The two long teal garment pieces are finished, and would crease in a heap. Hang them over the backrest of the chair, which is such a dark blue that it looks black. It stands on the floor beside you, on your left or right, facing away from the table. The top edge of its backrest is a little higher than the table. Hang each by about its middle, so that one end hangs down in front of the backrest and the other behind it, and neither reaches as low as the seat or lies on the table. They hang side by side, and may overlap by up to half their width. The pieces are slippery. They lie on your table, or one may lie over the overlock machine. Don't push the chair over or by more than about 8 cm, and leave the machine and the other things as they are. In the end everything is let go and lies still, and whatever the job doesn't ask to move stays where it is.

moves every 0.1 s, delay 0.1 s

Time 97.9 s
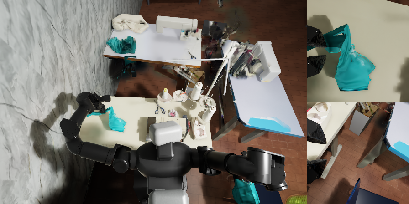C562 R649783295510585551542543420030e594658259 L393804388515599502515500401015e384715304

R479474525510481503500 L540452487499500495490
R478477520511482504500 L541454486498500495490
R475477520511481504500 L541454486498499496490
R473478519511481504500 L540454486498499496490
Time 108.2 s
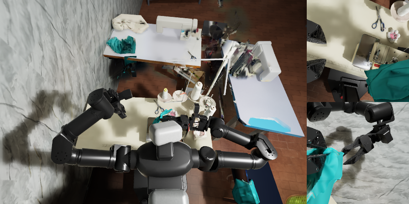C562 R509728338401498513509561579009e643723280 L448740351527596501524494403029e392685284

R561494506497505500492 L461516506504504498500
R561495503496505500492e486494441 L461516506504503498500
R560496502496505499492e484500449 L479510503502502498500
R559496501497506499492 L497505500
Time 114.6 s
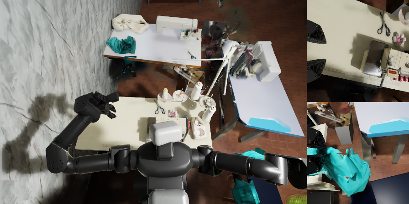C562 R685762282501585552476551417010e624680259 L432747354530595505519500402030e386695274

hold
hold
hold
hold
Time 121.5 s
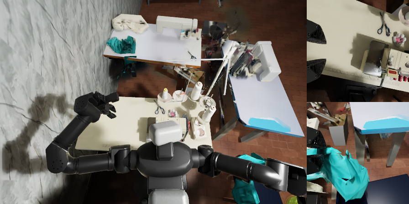C562 R687787279509582557481557420010e625684253 L432747354530595505519500402030e386695274

R481533507500500497492
R480533507499500497492
R478533507500500498492
R478533507500500498492e494507479
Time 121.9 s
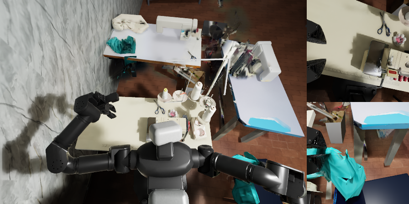C562 R682800282513582556484558420010e623684251 L432747354530595505519500402030e386695274

R481533507499500496492e493509476
R484531511499501495492
R486531510495501494492
R487530509492502493492e497508487
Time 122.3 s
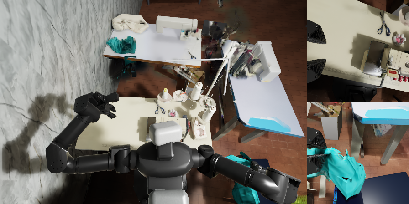C562 R677815284521582553488556418009e622687244 L432747354530595505519500402030e386695274

R489529510491502492492e498513484
R491528513493502492492
R490529513492501492492
R489530511491501492492
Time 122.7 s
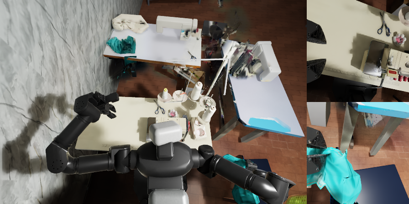C562 R675826287534585540492545411009e623692241 L432747354530595505519500402030e386695274

R489528510490503491492e516531500
R490527509489504489492e520538505
R490525511491505488492
R488526510489505488492
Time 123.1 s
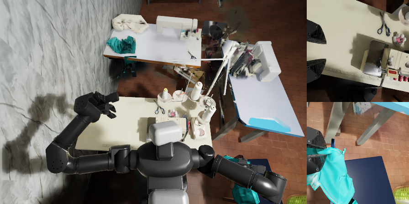C562 R675837289551583523493531405009e631704244 L432747354530595505519500402030e386695274

R489517506493502494492
R490508506
R499501497
hold
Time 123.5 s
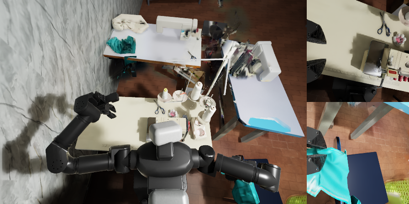C562 R672842291558580515493524403009e638715253 L432747354530595505519500402030e386695274

hold
hold
hold
hold
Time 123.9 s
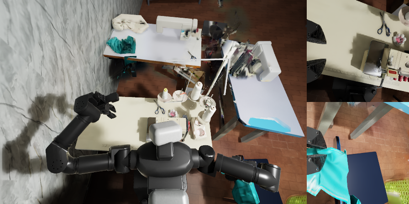C562 R672842291558580515492524403009e638715253 L432747354530595505519500402030e386695274

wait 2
R500500500500500500522
R500500500500500500522
R500500500500500500519
R500500500500500500508
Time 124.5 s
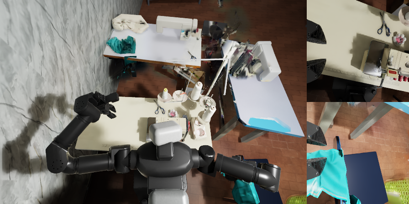C562 R672842291558580515492524403026e638715253 L432747354530595505519500402030e386695274

hold
hold
hold
hold
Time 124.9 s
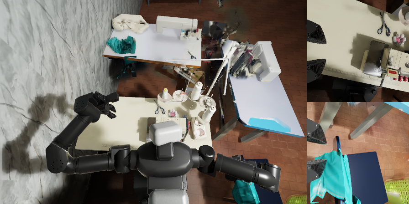C562 R672842291558580515492524403030e638715253 L432747354530595505519500402030e386695274

hold
hold
hold
hold
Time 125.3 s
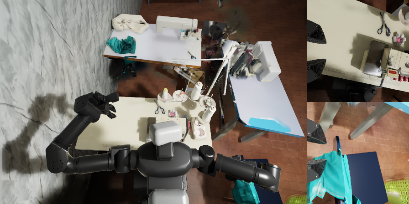C562 R672842291558580515492524403030e638715253 L432747354530595505519500402030e386695274

hold
hold
R492478498498499505500
R484457495497498509500
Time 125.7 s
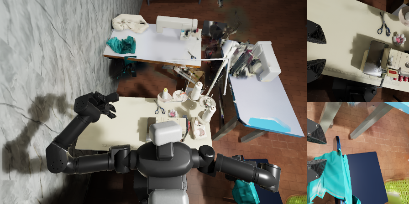C562 R671841291556581515492523403030e636712251 L432747354530595505519500402030e386695274

R496443490494496508500
R502445487492495509500
R514445485491495509500e454447483
R521447483490495509500e462461491
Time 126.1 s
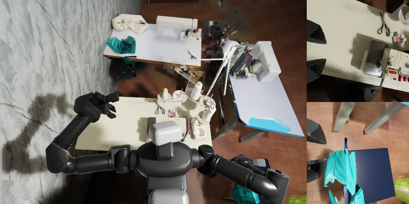C562 R665823287540591510495513401030e622689243 L432747354530595505519500402030e386695274

R526447483490495508500
R525448483489494509500
R524449482489494509500e494486512
R525450482489495508500e502493513
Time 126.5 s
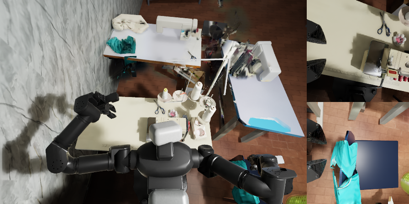C562 R670803279522598498503498400030e612676244 L432747354530595505519500402030e386695274

R518469491494498504500
R512489498
hold
hold
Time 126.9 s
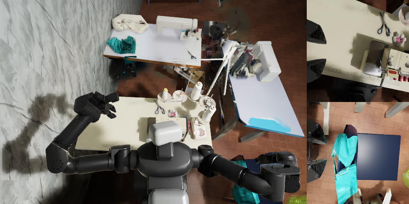C562 R675793276516598492506491401030e613675247 L432747354530595505519500402030e386695274

R501499499
R501499499
hold
hold
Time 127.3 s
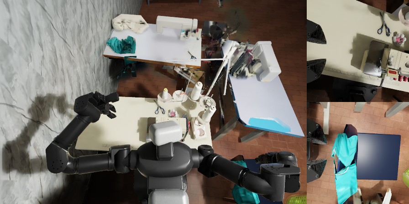C562 R675793276516598492506491401030e613675247 L432747354530595505519500402030e386695274

hold
hold
hold
hold
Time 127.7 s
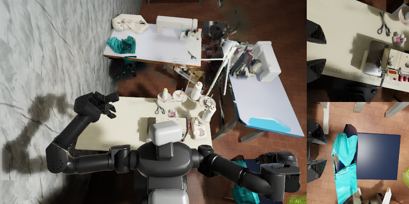C562 R676793276516598492506491401030e613675247 L432747354530595505519500402030e386695274

hold
hold
hold
hold
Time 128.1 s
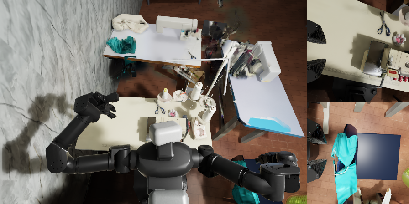C562 R676793276516598492506491401030e613675247 L432747354530595505519500402030e386695274

done
